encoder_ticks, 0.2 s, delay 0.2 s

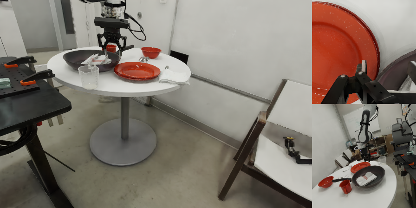R joints 1 24 -10 -133 10 157 -65, 510 -92 107, 0 0 -100, -73 68 0, 66. Camera 15 -763 336, 69 50 -52, 64 -76 11
2059,2324,1934,538,2166,3839,1314,66

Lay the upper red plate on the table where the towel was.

2058,2377,1889,606,2231,3812,1495,66
